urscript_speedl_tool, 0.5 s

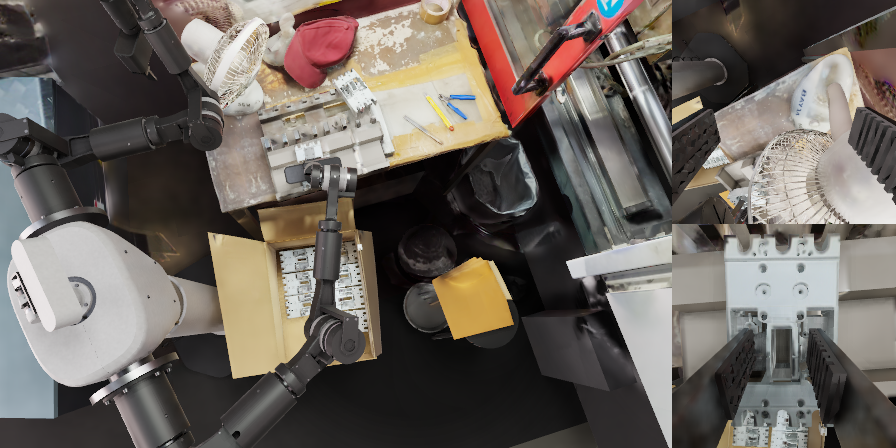R -66 1232 421, -8 91 40, 98 -1 20, 33. L -456 1051 636, 0 100 -2, 18 2 98, 80. Camera 1342, 0 98 20, 100 0 0

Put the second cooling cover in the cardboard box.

speedl(in_tool([0.012, 0.002, -0.029, 0.00, 0.00, 0.00]), a=5) # right
rq_move(255) # right
speedl(in_tool([0.000, 0.000, 0.000, 0.00, 0.00, 0.00]), a=5) # left
rq_move(0) # left
